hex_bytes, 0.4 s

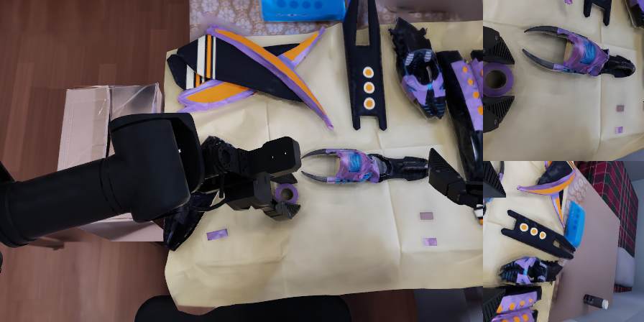R 338 626 228, -24 57 79, 96 -1 29, 108. L 90 777 173, 56 83 5, 9 0 -100, 42. Camera 794, 0 96 29, 100 0 0

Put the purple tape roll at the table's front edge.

8008008008008008000009078AA7307D87F684AB99
